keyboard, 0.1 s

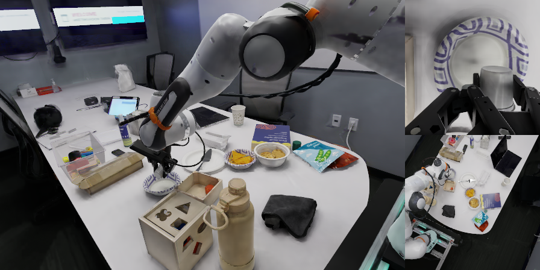R -216 515 770, -22 97 13, -85 -25 47, 43. Camera 592, -4 43 90, 100 9 0

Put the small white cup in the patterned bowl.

> a1 f5 s1 x40
